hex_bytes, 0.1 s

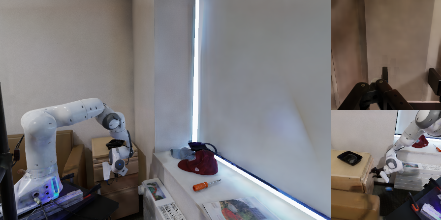R -443 716 1348, -37 52 77, -22 -85 47, 57. Camera 579, 0 13 99, 100 -1 0

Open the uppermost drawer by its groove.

8007BF7A0800800800581
